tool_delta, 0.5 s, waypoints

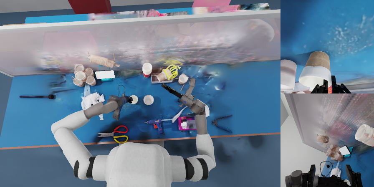R 136 892 316, -84 -7 54, 18 90 39, 69. L -100 1055 274, 27 89 37, -88 8 46, 8. Camera 1119, -2 96 28, 100 2 0

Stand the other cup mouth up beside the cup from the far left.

R500500500500500500501 L502500501499500500519
